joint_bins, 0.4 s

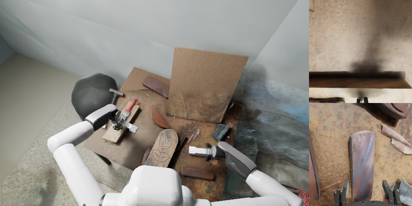R joints 58 80 -90 -117 3 40 42, 343 -319 79, 25 -1 -97, 97 -7 25, 70. L joints -90 43 124 -76 -13 4 -53, 478 265 66, 8 -4 -100, -91 41 -8, 7. Camera 18 25 1260, 49 1 -87, 7 -100 2

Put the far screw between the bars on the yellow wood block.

128 128 128 128 128 128 128 255 131 127 128 130 128 127 130 0
